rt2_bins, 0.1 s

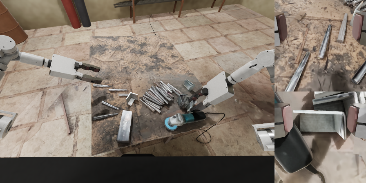R 483 -390 79, 9 27 -96, 95 -32 0, 89. L 658 271 197, 24 -78 -57, -96 -29 -1, 102. Base. Camera 65 2 812, 59 0 -81, -1 -100 0

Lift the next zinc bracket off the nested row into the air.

0 127 128 127 128 128 128 30 128 128 128 128 128 128 0 128 128 128
